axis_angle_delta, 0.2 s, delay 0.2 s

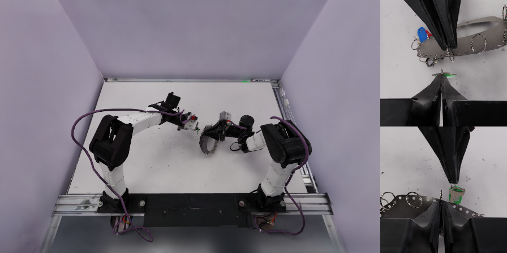R 311 -73 99, 16 99 -5, 99 -16 -1, 2. L 334 -23 103, -13 -86 -49, -88 32 -35, 3. Camera -110 11 854, 52 -1 -86, -1 -100 0

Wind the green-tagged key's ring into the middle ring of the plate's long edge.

right gripper: 0.0
left position: -0.7 -1.1 -0.4; rotation: -0.19 0.60 0.78 0.6; gripper: 0.0
